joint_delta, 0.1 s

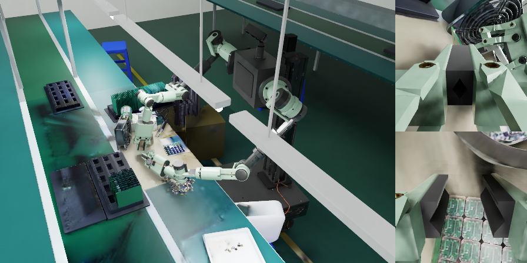R joints 155 -99 -91 -45 -4 99 119, 612 -154 20, 20 -13 -97, -97 11 -21, 27. L joints 49 95 -69 -47 -106 36 38, 617 -21 54, 37 -92 -15, -49 -33 81, 0. Camera 867 1535 1282, -28 -78 -56, -94 34 0

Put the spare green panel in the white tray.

R499500503500502495504499 L502499515491487486416500
